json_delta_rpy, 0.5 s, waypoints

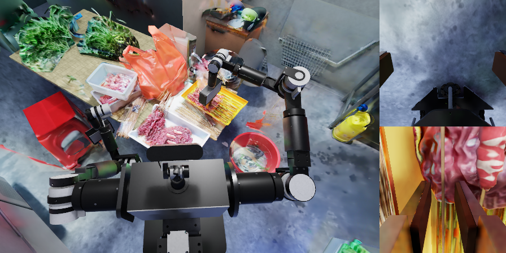R 516 -173 103, 0 1 -100, 74 -67 0, 17. L 408 471 -104, -7 2 -100, 66 -75 -6, 74. Camera -184 -32 1048, 51 -2 -86, -5 -100 0

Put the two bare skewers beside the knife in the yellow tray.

{"right": {"position": {"x": -10.7, "y": -2.5, "z": 23.4}, "rotation": {"roll": -0.4, "pitch": 0.1, "yaw": 0.3}, "grip": 0.24}}
